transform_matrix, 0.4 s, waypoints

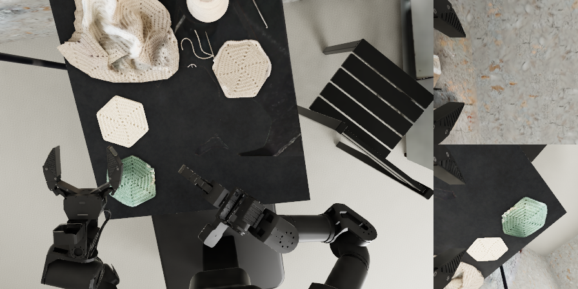R 318 35 114, 30 54 -78, 66 47 58, 108. L 507 229 399, 99 -16 -1, -16 -99 -3, 108. Camera 610 -58 1194, -20 0 -98, -15 -99 3
right matrix: -0.686 0.661 0.305 0.318 0.696 0.471 0.542 0.035 0.215 0.584 -0.783 0.114; gripper: 0.108
left matrix: 0.004 -0.158 0.987 0.507 -0.027 -0.987 -0.158 0.229 1.000 -0.026 -0.008 0.399; gripper: 0.108

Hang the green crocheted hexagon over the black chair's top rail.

right matrix: -0.923 0.351 0.158 0.274 0.383 0.801 0.461 0.136 0.035 0.485 -0.874 0.104
left matrix: 0.004 -0.159 0.987 0.507 -0.027 -0.987 -0.159 0.228 1.000 -0.026 -0.009 0.399
